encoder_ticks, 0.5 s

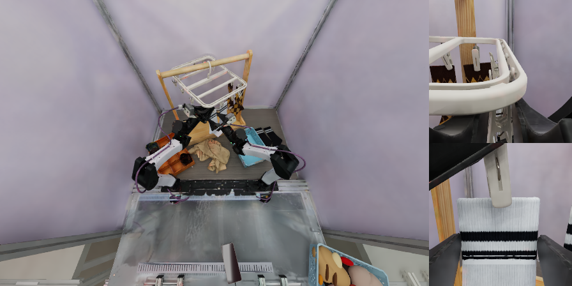R joints 46 86 49 63 5 -3, 335 25 366, 68 59 43, 65 -76 0, 65. L joints -30 76 55 53 19 -11, 331 37 448, 53 -69 50, -79 -61 1, 18. Camera -188 4 950, 50 2 -86, -1 -100 -3
2573,3029,2605,2764,2105,2012,65,1701,2909,2669,2649,2262,1921,18

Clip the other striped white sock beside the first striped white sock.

2575,3017,2603,2778,2107,2012,59,1704,2907,2672,2634,2265,1923,12
